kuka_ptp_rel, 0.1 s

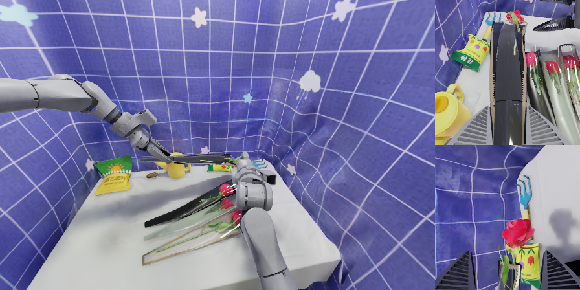R joints -56 11 -25 -118 66 21 -52, 632 -93 171, 92 -7 -40, -39 5 -92, 96. L joints -64 60 125 -77 -58 18 -63, 609 240 224, 18 -56 -81, -95 -33 2, 48. Base. Camera 43 26 619, 86 0 -51, 0 -100 0

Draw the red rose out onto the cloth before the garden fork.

R: PTP_REL {A1 0.24, A2 0.01, A3 -0.24, A4 0.34, A5 0.00, A6 0.56, A7 -0.02}
L: PTP_REL {A1 -0.87, A2 0.36, A3 1.02, A4 -0.13, A5 -0.61, A6 -0.05, A7 0.13}
L: GRIP(4.4)
